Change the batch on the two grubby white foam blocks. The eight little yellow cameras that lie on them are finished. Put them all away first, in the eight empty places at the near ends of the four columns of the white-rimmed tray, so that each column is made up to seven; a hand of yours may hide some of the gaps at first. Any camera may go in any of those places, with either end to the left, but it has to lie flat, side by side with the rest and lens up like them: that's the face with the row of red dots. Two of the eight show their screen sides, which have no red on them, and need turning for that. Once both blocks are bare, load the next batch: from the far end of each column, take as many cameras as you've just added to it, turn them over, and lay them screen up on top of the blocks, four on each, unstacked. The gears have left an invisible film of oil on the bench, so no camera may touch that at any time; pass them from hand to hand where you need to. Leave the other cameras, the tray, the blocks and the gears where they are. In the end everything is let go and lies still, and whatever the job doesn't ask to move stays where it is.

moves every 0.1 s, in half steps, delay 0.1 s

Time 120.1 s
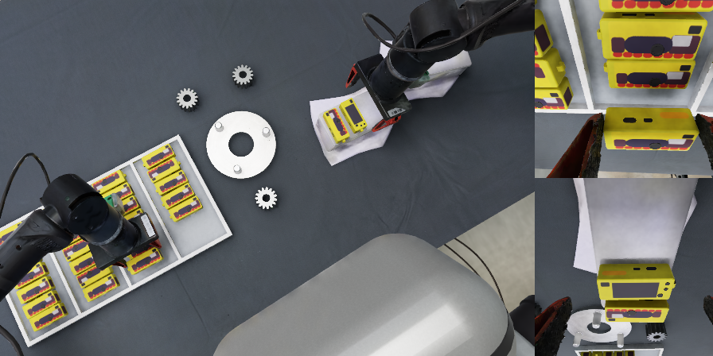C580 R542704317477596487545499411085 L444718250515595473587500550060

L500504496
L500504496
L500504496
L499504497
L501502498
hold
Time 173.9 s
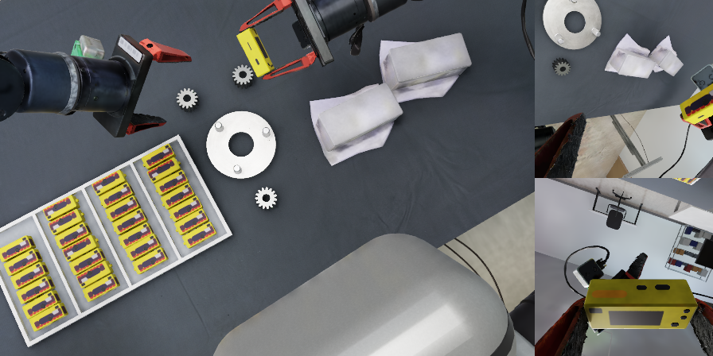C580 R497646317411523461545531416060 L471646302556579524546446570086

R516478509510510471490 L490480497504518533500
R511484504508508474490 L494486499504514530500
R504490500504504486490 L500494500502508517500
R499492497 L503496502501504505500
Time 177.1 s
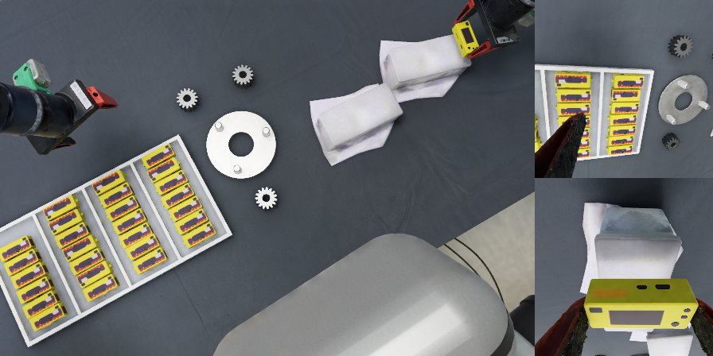C580 R590704349475596492527500404060 L431680300519596519579473555086

L383650419480504519500
L400650394477500512500
L405630397480510519500
L418606406482504515500
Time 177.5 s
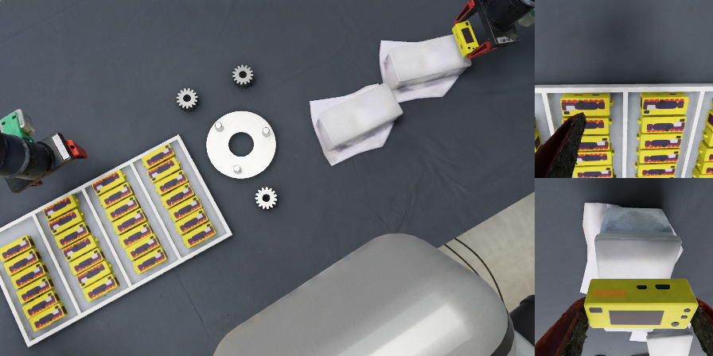C580 R590704349475596492527500404060 L408708286504600507587493549086

L463564437486498504500
L490522478
L497502498
hold
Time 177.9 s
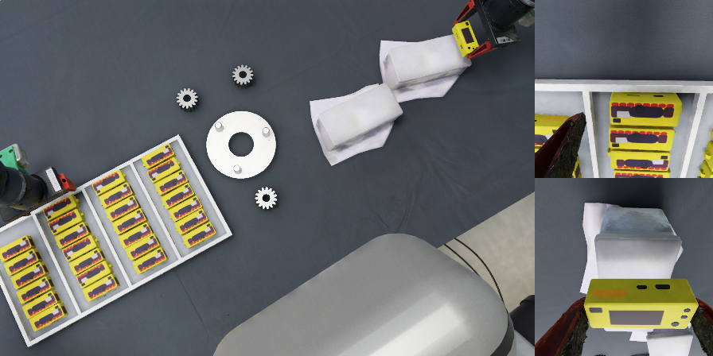C580 R590704349475596492527500404060 L401719275500600500587500549086

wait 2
R497508501 L504508500500502500500
R494514503 L507516504500504500500
R495520501 L506518506
R498520503 L507520504
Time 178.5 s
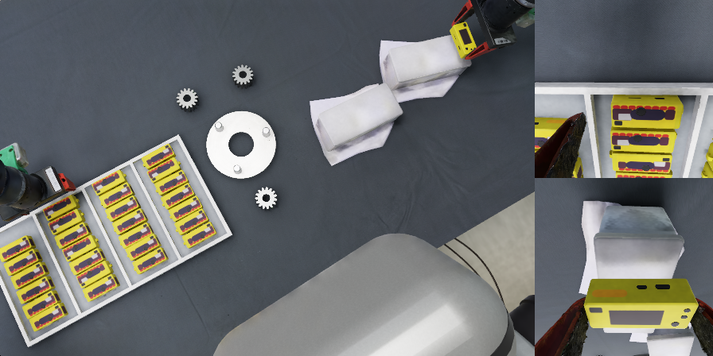C580 R589705349474596492527499404060 L400720276499600500588501548086

R503522502 L504524500
R503522502 L504528498
R502522501 L503528499
R502522501 L504526500
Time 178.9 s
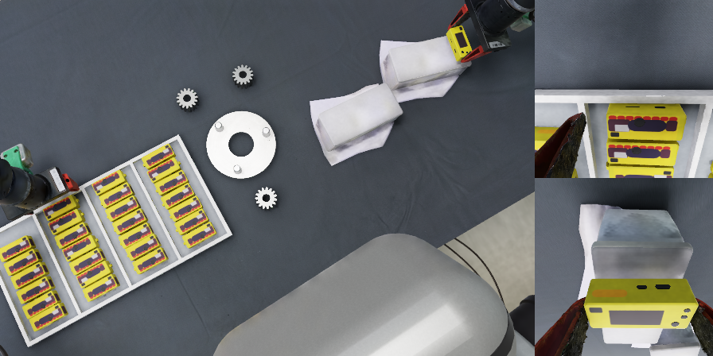C580 R589709350474596492527499404060 L401723276499600500588501548086

R502514501 L504516500501500498487
R502506501 L504510500501500498487
R503502502 L501504498500500500492
R503502502 L501504498
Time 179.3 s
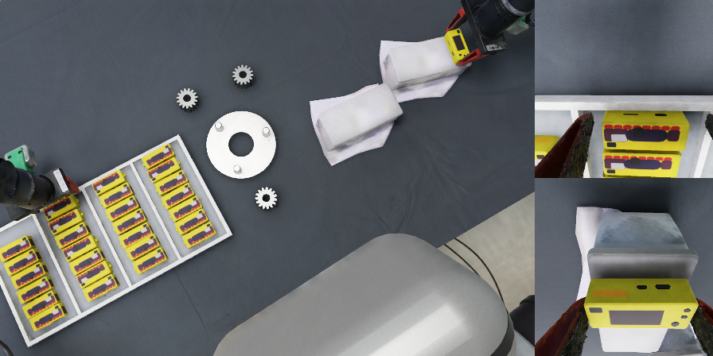C580 R589711349475596492527499404060 L401725276500600500588500548074

L501504498
L503504499
R502504501 L501506498
R502506501 L501508498
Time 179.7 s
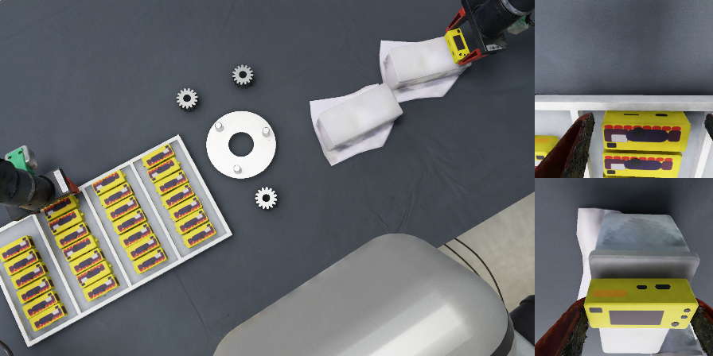C580 R589711350475596492527499404060 L401726276500600500588500548074

R500504500500500500514 L502506501500500500473
R498502499500500500513 L502504501500500500473
R498500499502500501510 L501500503500500500484
L500500500500500500488
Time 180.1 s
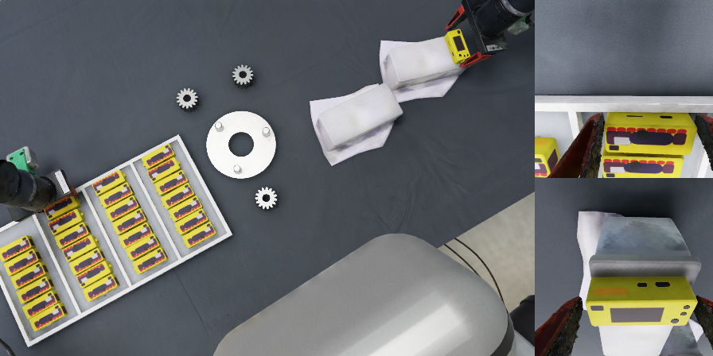C580 R590712350474596493527500404071 L401726276500600500588500548060

L500500500500500500488
L500500500500500500488
R498492499 L499488502
R498484499 L498476503
R500472500 L496460507
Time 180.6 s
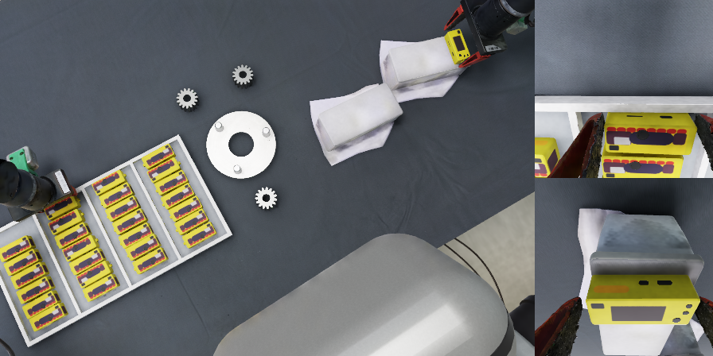C580 R589712350474596493527500404071 L401726276500600500588501548060

R501464503 L495448509
R489462498500498507500 L507442516503498488490
R473464491502494513500 L519448515501496478490
R453458482503490518515 L535446520499492469490
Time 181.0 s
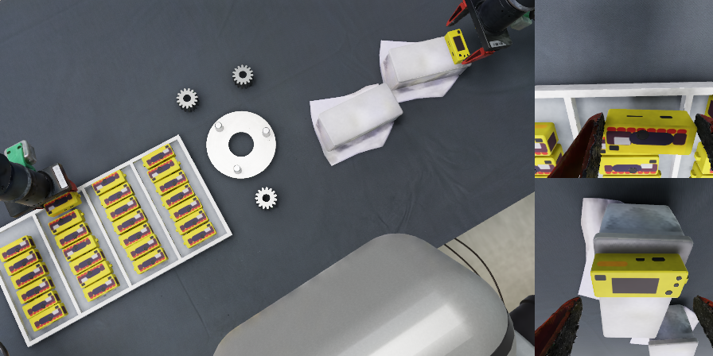C580 R588706349473596492529500404071 L404720277506600499588495548060

R438452476503488523515 L549442526499492462490
R432448474503486523509 L563438534500494461490
R432448474503488523500 L565438535501492462490
R432448474505488524500 L566438534500492461490
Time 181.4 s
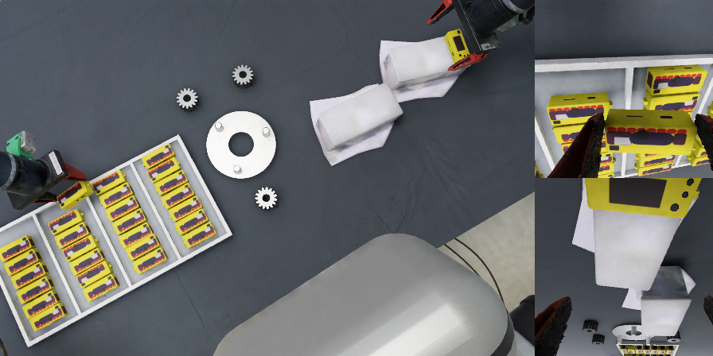C580 R576698344461591490536506407085 L414711281532595499581473553060

R432448474505488524500 L563438532500494461490
R432448474503488523500 L564438533500494461490
R432448474503486523500 L567440532500494461490
R430448473503486523500 L567440532500494461490
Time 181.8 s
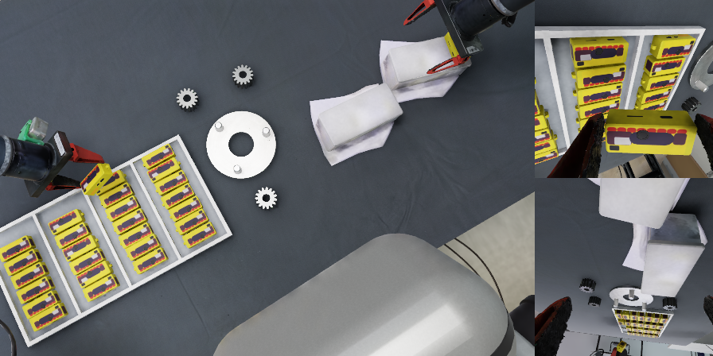C580 R564689339448585489542514410085 L427700286557582501567453557060

R426448471503486523500 L568440530500494461490
R425448470503486523500 L566442529500494461490
R426448471504486525500 L567444527499496458490
R426448471504486525500 L567446527499494458490
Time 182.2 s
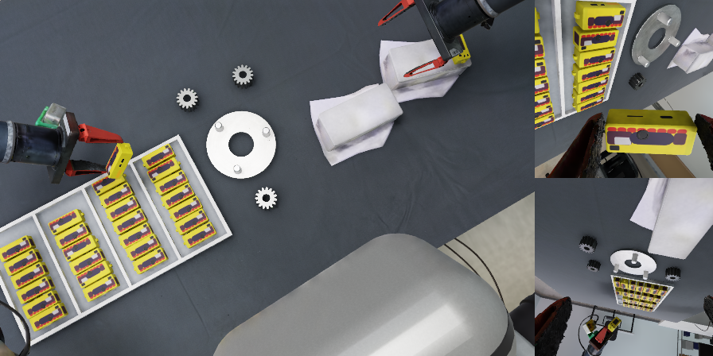C580 R552681334438577485546521414085 L438691291575566503551438560060

R429450471503486523500 L570446527498494460490
R427450470503486523500 L571450525498494460490
R426448469503486523500 L568450526498494460490
R427448467503486523500 L567450525497494457490
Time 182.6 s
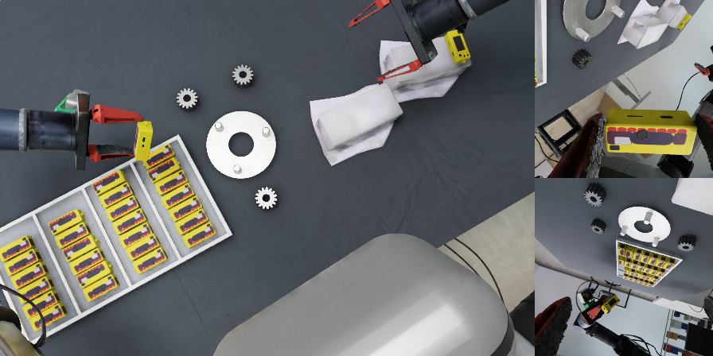C580 R537671328427566481550531419085 L453678297592539507526426562060

R426448469503486523500 L569448524497494457490
R428448468503484523500 L569450524496494459490
R428448468503484523500 L570450519497496457490
R427448467503486523500 L569450521499496458490
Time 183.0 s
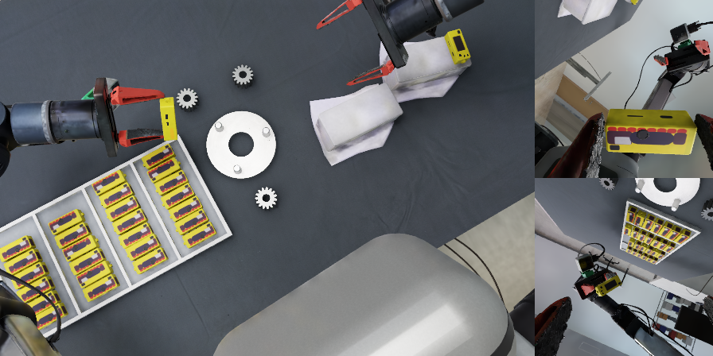C580 R524662322420554475551541424085 L465668302599511512501423564060

R427448467503486523500 L571450520499496458490
R427448467503486523500 L571448520497496457490
R427450467503486523500 L571448520497496457490
R428450468503486523500 L570450519497496457490
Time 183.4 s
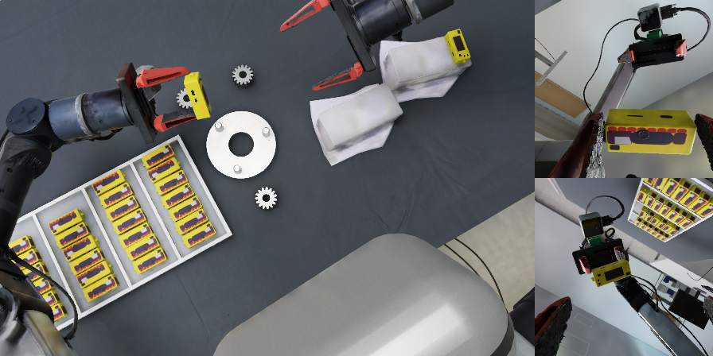C580 R510653317415542469551550430085 L477658307597483517476427564060

R428448468501486522500 L571450520497496457490
R443458479501488519500 L556462514499498462490
R458470485502490517500 L542472508497500468490
R480486495501494510500 L524486502498500480490
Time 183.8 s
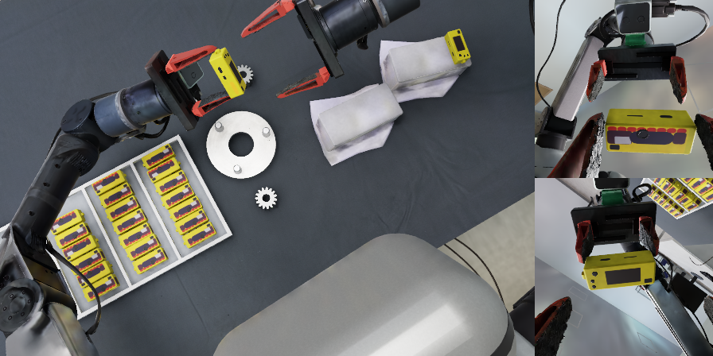C580 R499644311413531461550558436085 L488649311588458521455436563060

R493494500 L512494500500500493490
R498498503 L503496499
R498498503 L498494499
L499494497
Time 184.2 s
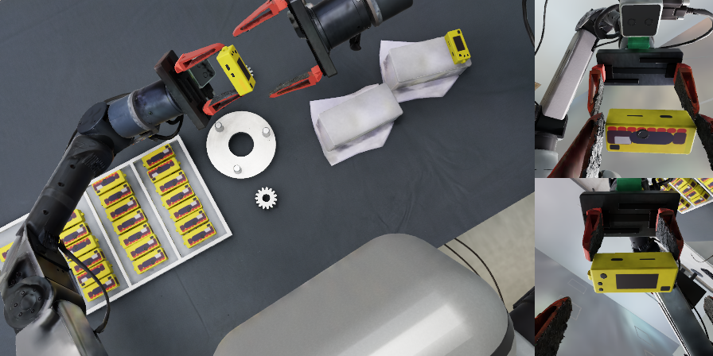C580 R497643310413528460549560437085 L490649312586454521452439563060

L499494497
L497494501
L497496501
hold
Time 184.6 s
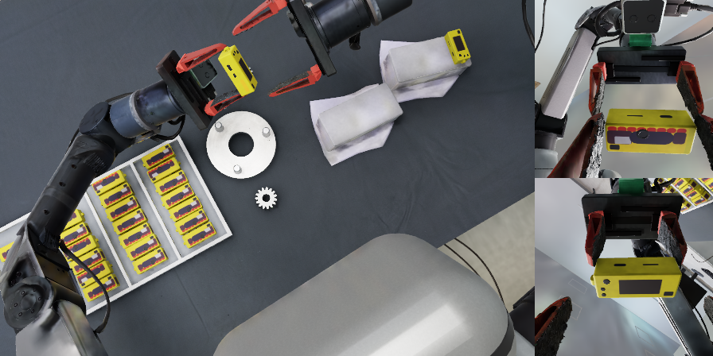C580 R497643311413528460548560437085 L491648311586453521452439563060

hold
R490506497
R468518491502498501500
R461522487502496501500
R475518488
R491508495
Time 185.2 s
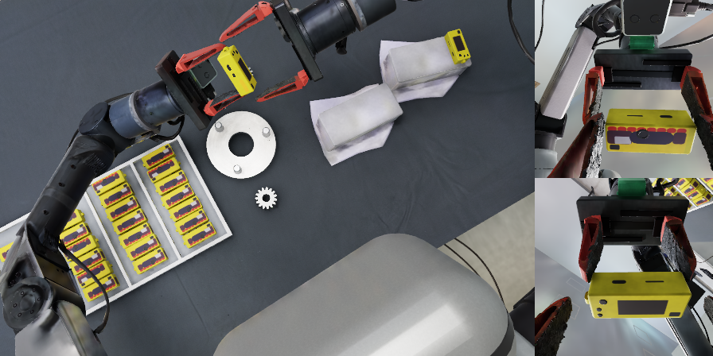C580 R492645309413528458550560438085 L490648311586453521452440563060

hold
R500502504
R500502504
hold
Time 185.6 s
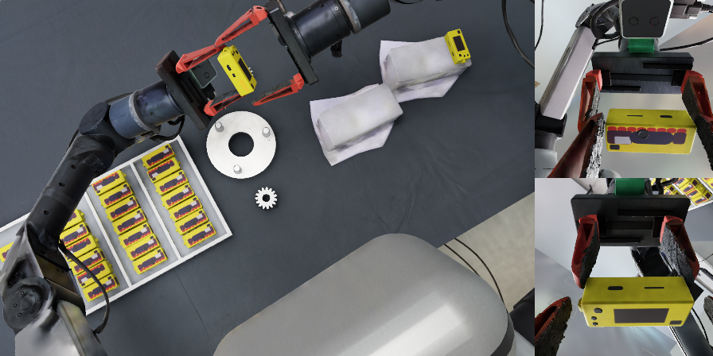C580 R491646308414528458550561438085 L490648311586453521452440563060

hold
hold
R500500500500500500461
R500500500502500501461
R500500500502500501473
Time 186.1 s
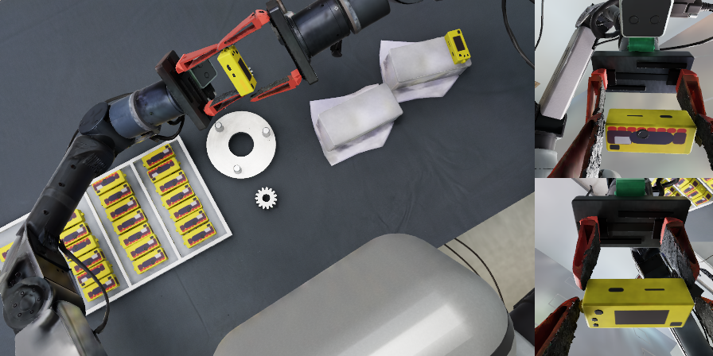C580 R491646309414528458550561438067 L490648311586453521452439563060

R501500498500500500487
R501500498500500500487
R503500499500500500487
R502500501
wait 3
L499500502500500500528
L497500501500500500528
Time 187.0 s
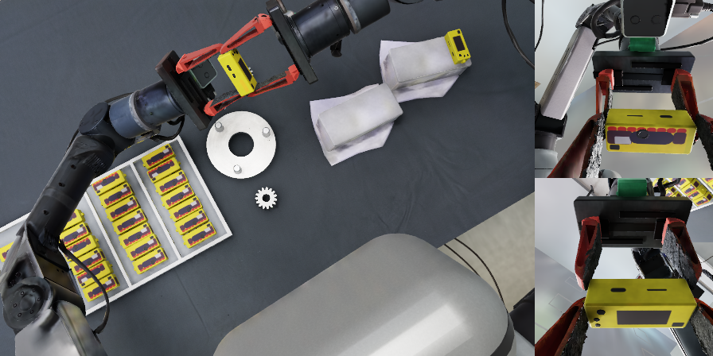C580 R491646309413528458549561438060 L490648311586453521452440563063

L500502500500500500520
R498500496 L500504500
R507494500 L492508498
R515490502 L484510495
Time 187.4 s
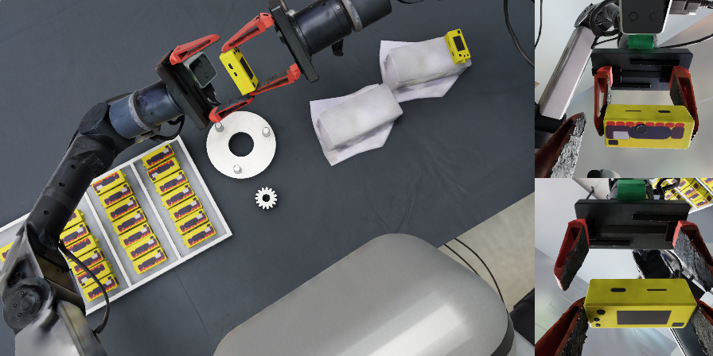C580 R492646309413528459549561438060 L490648311586453521451440563086

R520486505500502493490 L480506495501502510500
R520482505498506487490 L480502495501502519500
R517480503500506488490 L479498497501502519500
R521476503499508481490 L472482496502504529500
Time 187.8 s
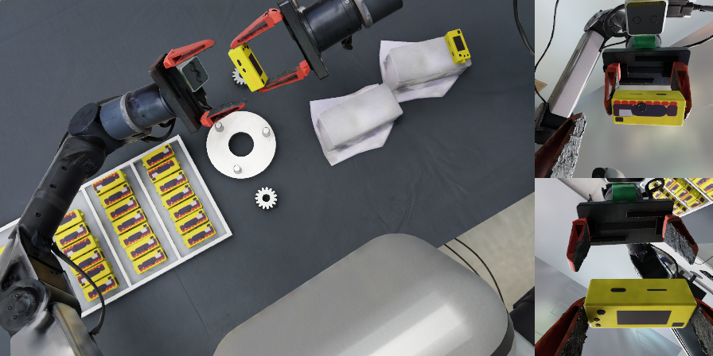C580 R495645310414532461551557435060 L487650310589458520456437564086

R527472506499510474490 L473474494503506539500
R528462507502510473490 L466464494505504542500
R528462507500512472490 L463460497507504543500
R520470505501510475490 L470470496506504538500
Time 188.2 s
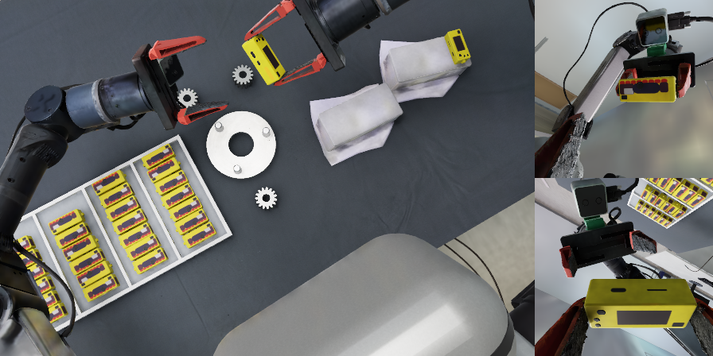C580 R500641311419547466556545430060 L483647309597481516475429566086

R514478504502508480490 L479474497504504533500
R504486500502504489490 L490484497502504520500
R499490497 L497490498502502508500
R499496495
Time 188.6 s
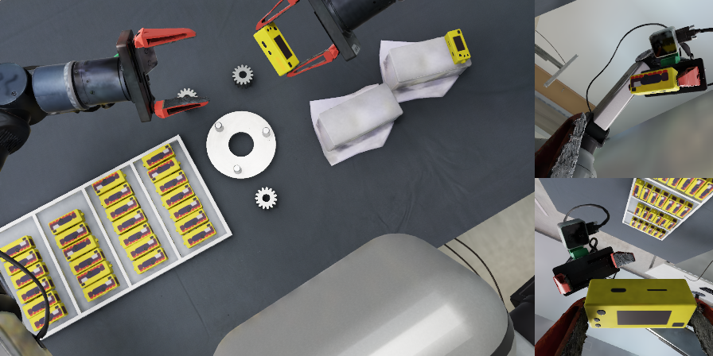C580 R503637313423556470557538427060 L480643309599498514489425565086

R498498496
R498498496
R499498497
hold
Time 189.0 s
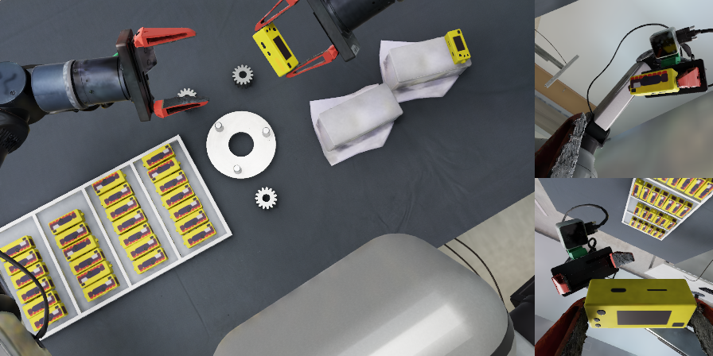C580 R503637312423556470557538427060 L480643309599498514490425565086

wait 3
R518530529500508493490
R574610596499524474490
R668712664497546450490
R641666628494540462490
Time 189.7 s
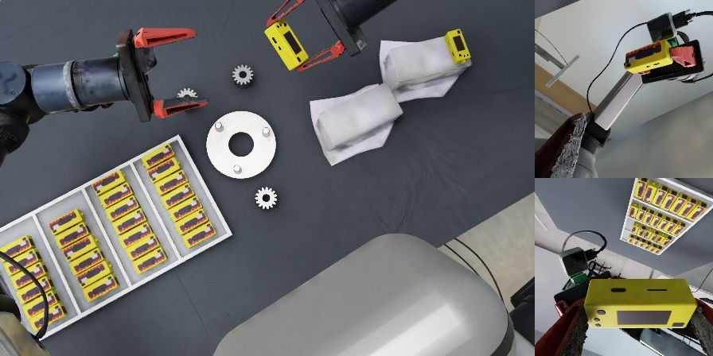C580 R510650322428566477555533423060 L480643309599499514490425565086

R711694615491546448490
R793726600491548428490
R742678568490540441490
R736628528491534448490
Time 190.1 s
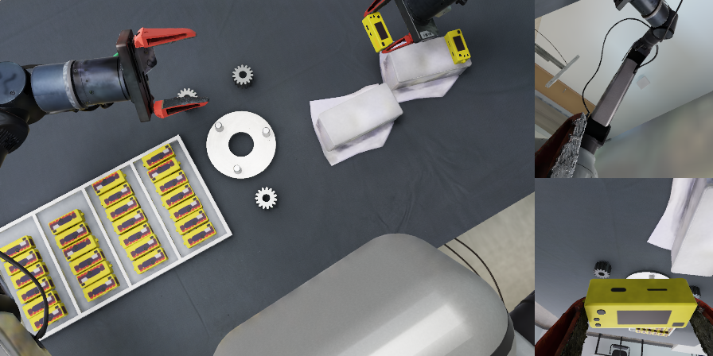C580 R553689344455589492539511409060 L480643309599499514490425565086

R675588509493522461490
R626564501493516473490
R548518500498508492490
R504504500
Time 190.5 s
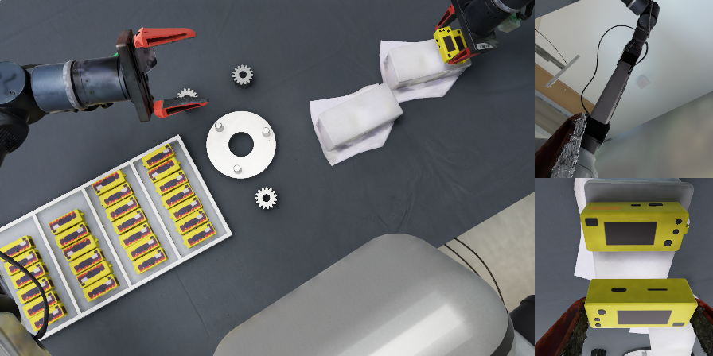C580 R582704347474596492527499404060 L480643309599499514490425565086

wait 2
L499504497
L497514494501502505500
L494530487502502513500
L490544481502504517500
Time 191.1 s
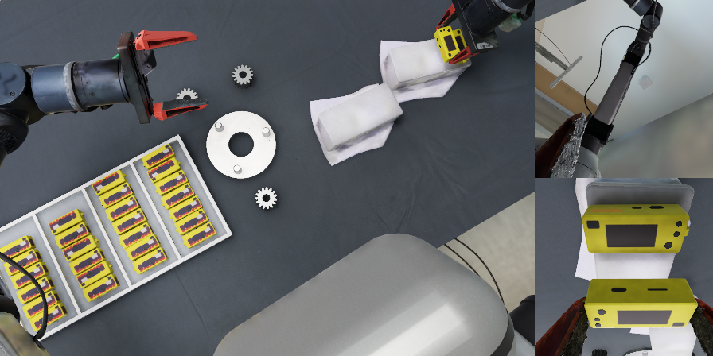C580 R582704347474596492527500404060 L480645308599502513493424565086

L484558475501504522500
L479570469501506526500
L473582463501508531500
L464592458499508534500
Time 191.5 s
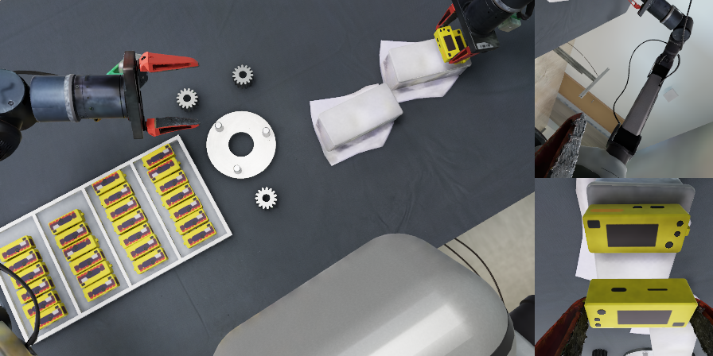C580 R582704347474596493527500404060 L477656303598519509510423562086

L457602454499508538500
L447606451499508541500
L438608451501508542500
L428608449500506544500
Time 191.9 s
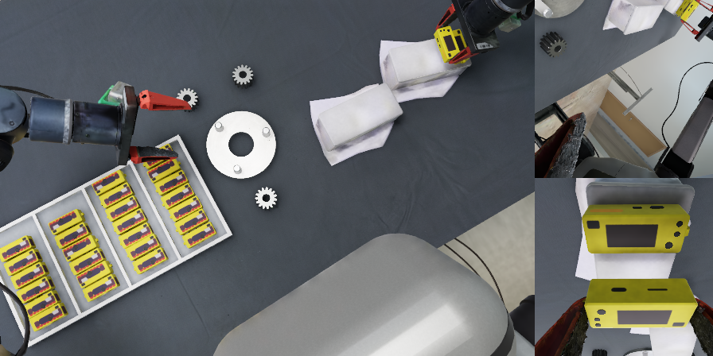C580 R582704347474596493527500404060 L468675295588547503536429560086

L420606447499506546500
L413600447501508547500
L406596450501508547500
L402588450501506547500
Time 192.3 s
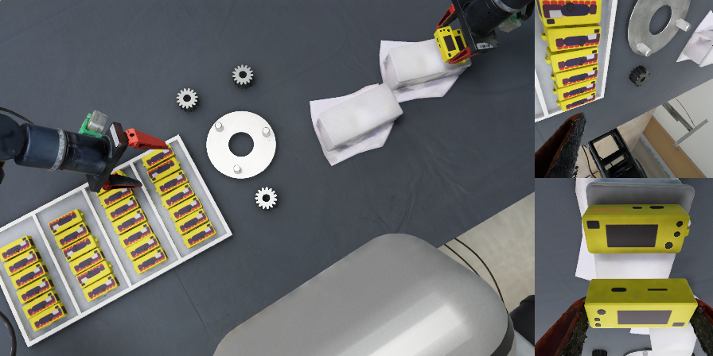C580 R582704347474596493527500404060 L451695286568574500561444556086

L399580451499504546500
L400570454500504544500
L399562458501504542500
L405552461500504539500
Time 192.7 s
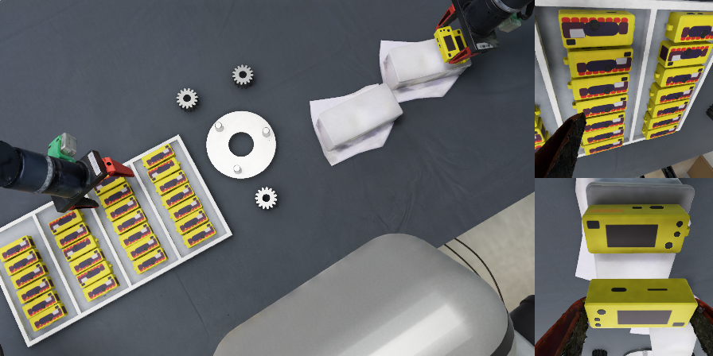C580 R582704347474596493527500404060 L431709278539592499578467553086

L411544462500504537500
L420534467501504535500
L429528471501502531500
L441522475500502523500
